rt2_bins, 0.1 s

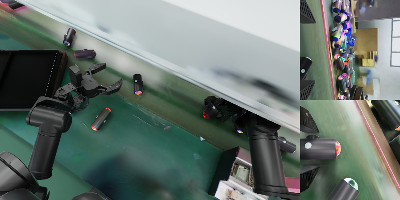R 577 -116 19, 23 16 -96, -34 -91 -23, 70. L 483 343 125, 93 -25 -28, -26 -97 1, 108. Camera 178 -1 780, 36 20 -91, 49 -87 0

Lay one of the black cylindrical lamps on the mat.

0 128 127 128 128 128 128 190 128 128 128 128 128 128 0
